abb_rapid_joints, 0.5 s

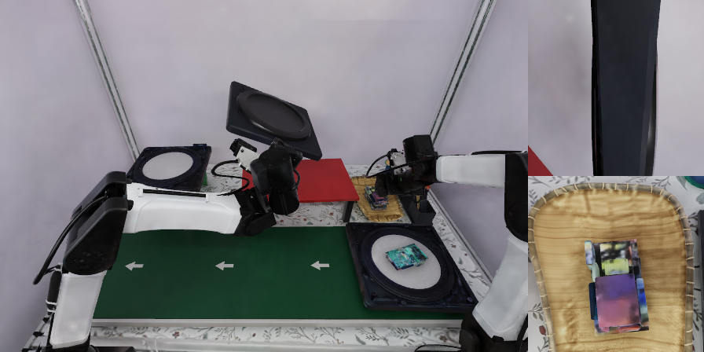R joints 3 101 67 -17 0 0, 456 -373 115, 63 4 -78, 5 -100 0, 78. L joints -65 119 92 39 -69 -54, 360 -12 333, 99 7 8, -4 -42 90, 21. Camera -200 -4 667, 80 3 -60, 2 -100 -2
T_ROB_R: MoveAbsJ [2.9,100.9,66.7,-17.3,-0.3,-0.1], vmax, fine, tool0;
T_ROB_R: g_MoveTo 78.2;
T_ROB_L: MoveAbsJ [-64.8,119.1,92.3,38.6,-69.2,-54.2], vmax, fine, tool0;
T_ROB_L: g_MoveTo 20.9;

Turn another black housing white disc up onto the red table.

T_ROB_R: g_MoveTo 78.1;
T_ROB_L: MoveAbsJ [-65.1,120.9,92.7,31.3,-69.4,10.2], vmax, fine, tool0;
T_ROB_L: g_MoveTo 0.0;
